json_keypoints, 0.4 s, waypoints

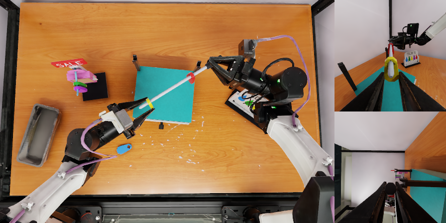R 474 -134 215, 41 91 0, -2 0 -100, 15. L 361 43 186, 54 -84 0, -84 -54 0, 27. Camera 298 -3 755, 8 -2 -100, 0 -100 2
{"right": {"points": [424.7, -243.4, 215.5, 474.7, -134.3, 232.4, 474.2, -134.2, 197.7]}, "left": {"points": [295.5, 143.9, 187.0, 340.6, 30.2, 186.5, 380.4, 55.8, 186.5]}}

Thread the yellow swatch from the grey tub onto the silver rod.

{"right": {"points": [424.2, -242.8, 215.7, 473.8, -133.5, 225.3, 473.3, -133.4, 205.3]}, "left": {"points": [299.9, 132.8, 186.4, 349.8, 21.8, 186.5, 383.3, 44.2, 186.5]}}
